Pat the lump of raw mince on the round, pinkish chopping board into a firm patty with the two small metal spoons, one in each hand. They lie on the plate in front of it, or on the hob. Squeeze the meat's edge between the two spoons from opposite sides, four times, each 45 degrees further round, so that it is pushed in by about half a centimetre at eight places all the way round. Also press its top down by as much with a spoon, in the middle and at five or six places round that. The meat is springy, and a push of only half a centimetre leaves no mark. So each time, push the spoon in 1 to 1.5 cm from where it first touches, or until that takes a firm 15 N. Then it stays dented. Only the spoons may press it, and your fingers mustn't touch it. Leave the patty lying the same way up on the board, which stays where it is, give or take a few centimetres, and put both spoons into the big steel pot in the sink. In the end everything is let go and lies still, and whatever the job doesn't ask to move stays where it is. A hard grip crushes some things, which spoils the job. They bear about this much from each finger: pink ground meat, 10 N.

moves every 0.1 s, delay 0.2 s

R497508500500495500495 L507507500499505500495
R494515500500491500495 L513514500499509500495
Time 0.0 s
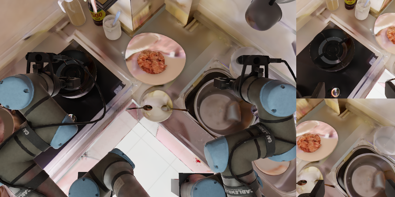C573 R572701327499587549600501499088 L430703328502589545600498498088

R487532499499481500483 L528531500498519500483
R483542498499475499487 L536541500497526501488
R478556498499468499474 L547553499496534502474
R476562498499465499485 L550558499496536502486
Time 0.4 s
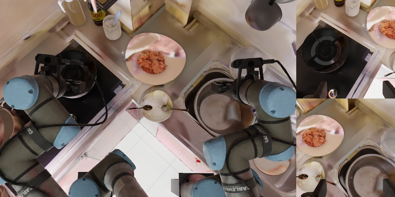C573 R568711327489588547598501520072 L438713328511590541597499477071

R475567498498464499475 L552563499497537502475
R476566498498464499487 L550563500497536502488
R480562498499469499483 L544559500497532502484
R483559498500472499493 L538556499497528503494
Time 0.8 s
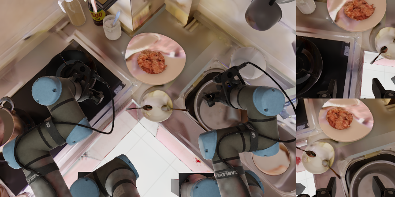C573 R559734326471589536579501561047 L456735327525593529577499436046

R485560498500475499491 L533557499498525503491
R485564499499475499500 L533561499499525503500
R485566498499476499493 L531563499499525502493
R485567498500476499500 L531563499499525502500
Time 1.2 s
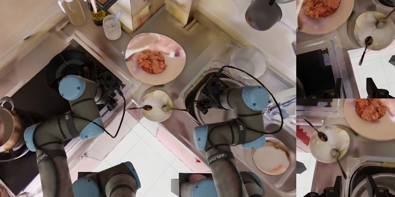C573 R553757326462589524554500584037 L470756327529594516550499414036

R487561498500479499495 L527557499499522502495
R489555499500481499500 L524552499499519503500
R492539499500486499500 L516537499500513502500
R494529499500490499500 L512527499500510501500
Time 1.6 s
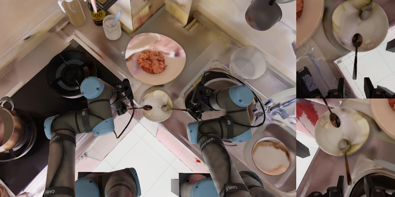C573 R548779325458590513529500596032 L480778327530595507524500403031

R497513499500496500500 L505512500500505500500
R498506499 L503506500
hold
hold
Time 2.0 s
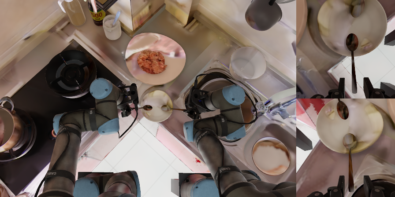C573 R547786325457590509520500598032 L483785326529595504515500401031

hold
R493506501 L505506501
R486512502 L511513501
R478520502499499500494 L517523501500500500495
R475524502499499500494 L519527501500500500495
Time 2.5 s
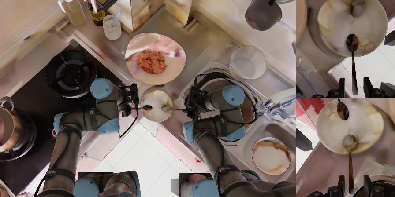C573 R544788325457590509520500598032 L485787327529595504515500401031

R480522501500499500492 L514524501500500500492
R488518501 L509518500
R495511501500500500495 L504512500499500500495
R496509501 L503510500
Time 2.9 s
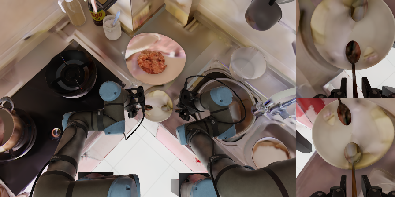C573 R537796326457590509519500598024 L490795327530595505515500401023

R498505500 L502506500
R498504500 L501504500
R499502500 L501502499
hold
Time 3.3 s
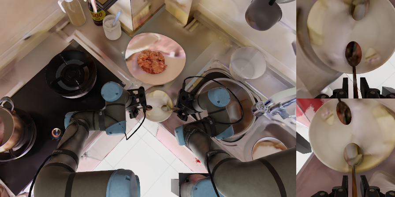C573 R536798326457590509520500598021 L491798327530595504515499401021

hold
hold
R500501500500500500479 L500500500500499500480
R500500500500500500479 L500500500500499500480
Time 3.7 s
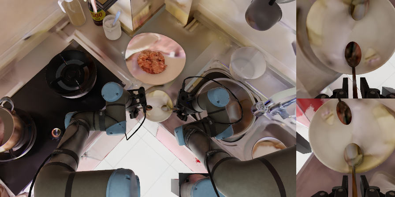C573 R536798326457590508520500598021 L491798327530595504515499401021

R500500500500500500480 L500500500500500500480
R500500500500500500493 L500500500500500500493
R500500500500500500493 L500500500500500500493
R500500500500500500493 L500500500500500500493
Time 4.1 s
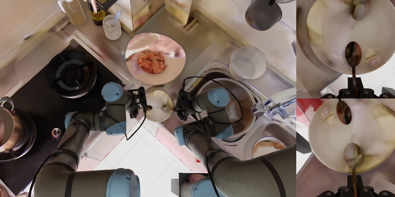C573 R536798326457590508520500598008 L491798327530595504515499401007

hold
hold
hold
hold
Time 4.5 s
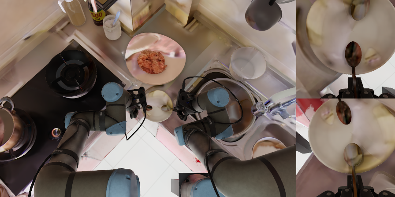C573 R536798326457590508520500598008 L491798327530595504515499401007

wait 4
R500494501 L500494502500498501493
R499487502 L501489504500496501493
R498478504500500499493 L502479508500492502493
R497475505 L503475510500489503493
R497477506500501498493 L504473515499484504493
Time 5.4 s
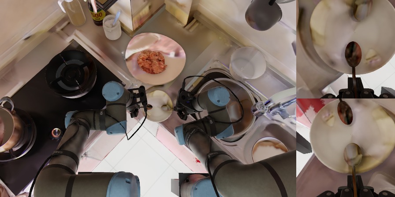C573 R536795327457590508520500598008 L491795328528596505520499402007

R497481506 L504476517499480504493
R497485507501501498493 L504476524497470506493
R497485508501500498493 L503475528496463507493
R498487509500500497493 L504474535493454508493
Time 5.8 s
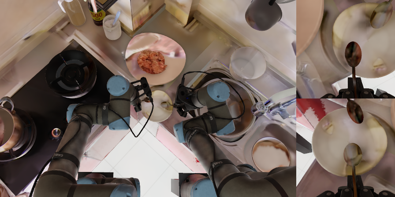C573 R535787329459591509520500598008 L493785335521597509544499410007

R498487510500501497493 L504476537492449507493
R498489512500501497493 L506478541490444506493
R497489512500501496493 L506480541489442505493
R496492513500501496493 L507484543487442503493
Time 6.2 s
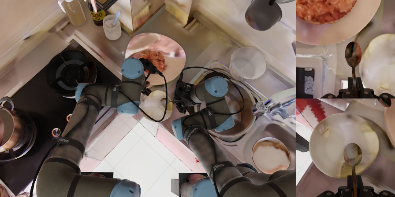C573 R534783332463592509521499598008 L494776348505600508589499455007

R496494513500501496493 L507488542487443501493
R495496515500501496493 L509494541488446497493
R494497515500501495493 L511497541489448496493
R490498518500501494493 L514500543490447493493
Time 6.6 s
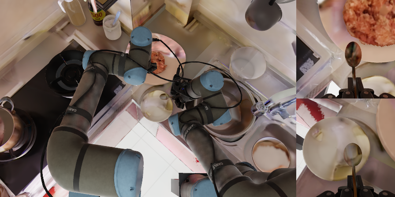C573 R533780337468594509522498597008 L497771364503600493596499527007

R488498520499502494493 L517501545490444492493
R484499523499502493493 L519502546492443490493
R482499524499502493493 L521502547493444489493
R481499524500502492493 L521502546496448488493
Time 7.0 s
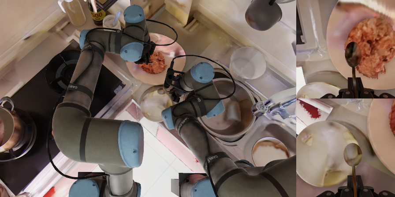C573 R528780344475596509524497597008 L503771380520597489555498583007

R481499524500502493493 L520502545498452488493
R482500522499502493493 L519503540500462490493
R483500521499502494493 L517504536500470491493
R484503519499502494493 L516506532501479492493
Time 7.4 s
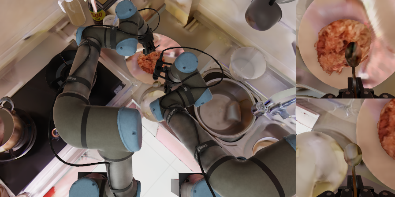C573 R521779353485598509526495596008 L511772397537593504496497600007

R484505518500501494493 L516508531501484492493
R484508517499501495493 L515512529502489493493
R484509516499501495493 L515514527502491493493
R488509512499502496493 L511512520502493495493
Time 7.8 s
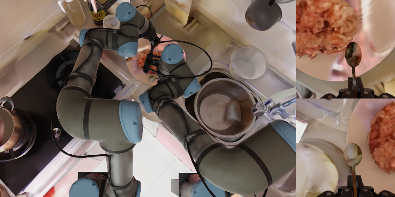C573 R515781360493599509527493596008 L517775408544589515473498596007

R491507509500501497493 L508509515501495496493
R496504504 L504504507
R498502502 L502502503
hold
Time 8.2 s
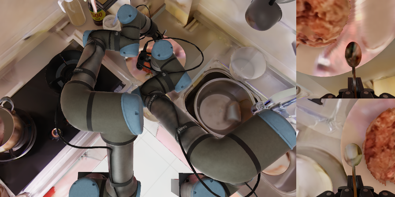C573 R512783363497600508529493596008 L520779414547586519466498594007

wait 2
R499505501 L500504498498501501493
R499509501 L499508495496501501493
R499512503500501500493 L498512493493501502493
R500513504500502500493 L498512491492501502493
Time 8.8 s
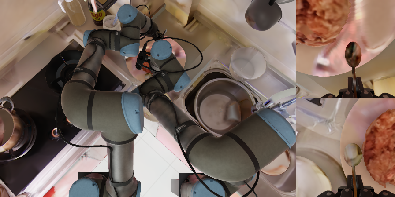C573 R512785364496600509529493596008 L520780414547587517467500594007

R501509507501502499493 L498509491493501503493
R503504509502501499493 L499505490495501503493
R504500511503501499493 L498502490496501503493
R504500513503501500493 L498501489496501503493
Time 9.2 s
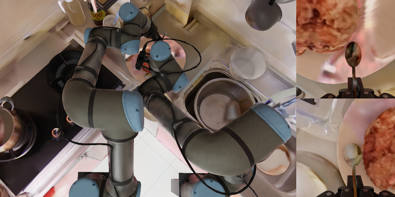C573 R512788366497600510530492595008 L520783410544589509468507594007

R503500512 L497500490496501502493
R503500511502501500493 L498500491497501501493
R503499507 L498500494
R503499505 L498500496
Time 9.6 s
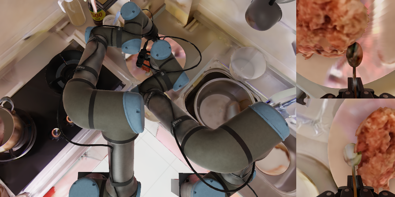C573 R513788370498599512531489594008 L519783407542590504469510594007

R501499497499500500493 L500499503501499500493
R498498491 L502498509502499499493
R496497483497499500493 L503497516505499498493
R494496480497499501493 L504496518506499497493
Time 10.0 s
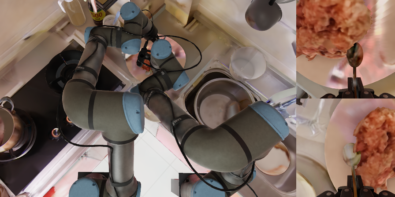C573 R513788369498599512531489594008 L519783408543590505468509594007

R502493484497490498493 L496494516508494498493
R511490490498482495493 L489493513508489500493
R523488499499471491493 L478493510508483503493
R528488505500467490493 L473493510507479505493
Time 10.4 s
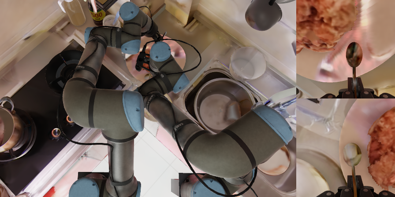C573 R513786363499600508520492598008 L518782413544588517462502593007

R532491511503463490493 L469497506505477508493
R531493513504463490493 L469500503504477509493
R526496514506469492493 L475502499502481509493
R521498513505475494493 L479502498501484507493
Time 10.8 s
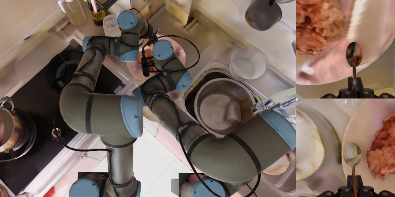C573 R524783366508599512474490596008 L508781416529590533439491578007

R512499508504487497493 L489501498500491504493
R505499503501494499493 L495499499500496501493
hold
hold
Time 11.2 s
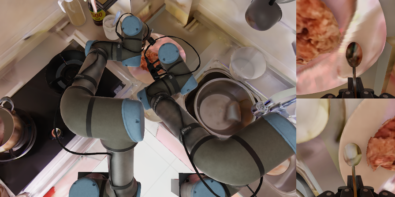C573 R529783370510598519454488588008 L503782416518591537429486569007

hold
hold
hold
hold
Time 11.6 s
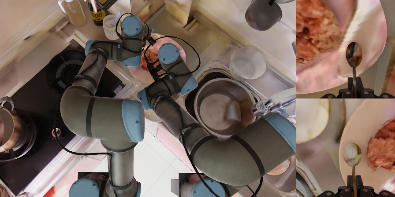C573 R529783369510598518453488588008 L503781416519591537429486569007

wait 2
R500502501502502501493 L500502500498498499493
R500505502503504501493 L500505500497495497493
R499507504504505502493 L502506499495494495493
R497508505503504502493 L503508498494494495493
R495507507502502501493 L504507495493496496493
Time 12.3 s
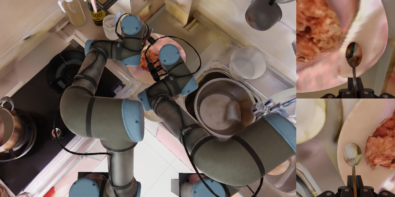C573 R529783370509597521457484589008 L503782415520591535425491566007

R494504510 L504505493493498496493
R492502513 L506503490493500496493
R491502514 L507502490493501497493
R493502512 L507501491495500498493
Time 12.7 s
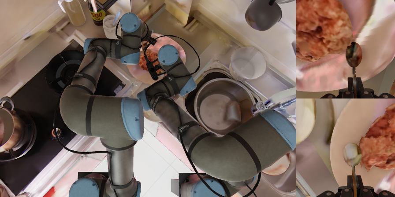C573 R527785374508597523459482589008 L504784413524593528423501564007

R494501511 L507501492496500498493
R497501507 L506501494
R498502504 L505501495
R503501494 L499500502502501501493
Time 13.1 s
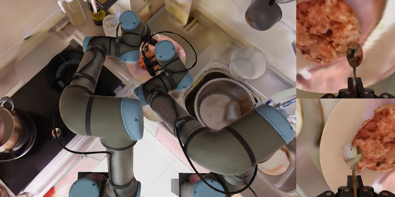C573 R524785378508597523459482589008 L506784410526594523423506563008

R507501486 L495499508506501503493
R511499479 L491497515508500504493
R511498478 L490497518509500504493
R513495491500493500493 L487496511505496503493
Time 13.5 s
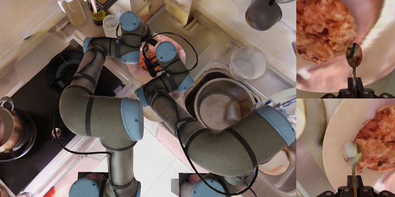C573 R527785374508597523459483589008 L504783413523593528423500564007

R514494504499487500493 L482496503502493502493
R518494521499478500493 L476496492498487502493
R520495528499474500493 L473494488498486502493
R518499535499470499493 L473498482496484501493
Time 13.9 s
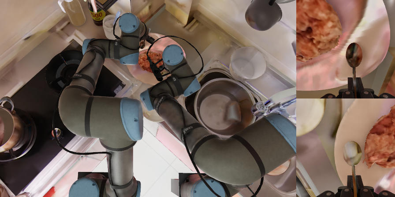C573 R532782374505597523446483583008 L498782415518593533418495557007

R513502537498471498493 L475501479495484499493
R506504533499475498493 L481503480495486497493
R503504527499480499493 L486502483495489496493
R500503514500489500493 L494502491497494497493
